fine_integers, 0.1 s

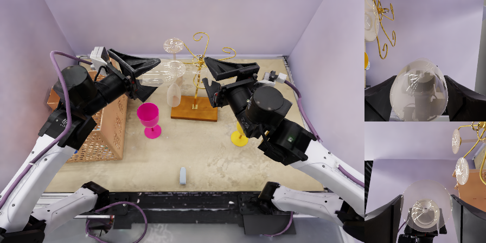R 266 -65 441, 95 31 -1, -1 -2 -100, 69. L 266 77 440, 71 -71 -1, 2 0 100, 68. Camera -112 9 859, 48 0 -88, 0 -100 0
26551,-6528,44114,-13629,9738,-9820,6943,26643,7658,43993,14855,6331,5989,6807

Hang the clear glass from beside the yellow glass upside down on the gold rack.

26580,-6519,44097,-13631,9743,-9825,5226,26672,7667,43972,14851,6338,6003,5384
